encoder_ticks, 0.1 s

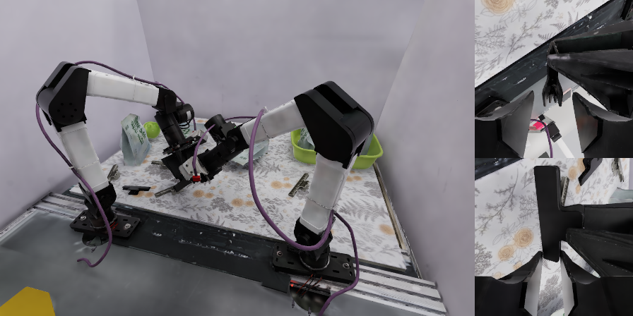R joints 57 88 52 -13 -31 -92, 168 63 109, -13 73 -67, 37 66 66, 20. L joints -30 91 66 -66 36 -12, 149 98 129, -31 -50 -81, -19 -80 57, 49. Camera -365 -186 576, 80 17 -57, 20 -98 -1
2698,3051,2639,1895,1695,997,20,1710,3087,2794,1294,2462,1912,49

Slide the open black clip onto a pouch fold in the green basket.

2698,3051,2638,1892,1693,996,0,1708,3087,2795,1294,2463,1912,6
